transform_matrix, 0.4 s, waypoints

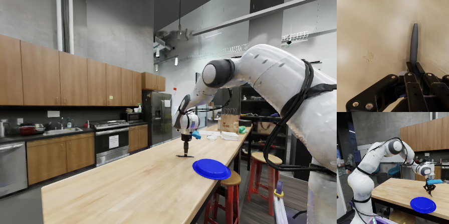R 562 -357 15, 0 1 -100, -50 86 1, 9. Camera 151 391 393, 61 -79 -6, -79 -62 2
matrix: -0.864 -0.504 -0.002 0.562 -0.504 0.864 0.005 -0.357 -0.001 0.005 -1.000 0.015; gripper: 0.009

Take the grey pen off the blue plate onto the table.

matrix: -0.864 -0.503 -0.002 0.561 -0.503 0.864 0.005 -0.357 0.000 0.005 -1.000 0.017; gripper: 0.031
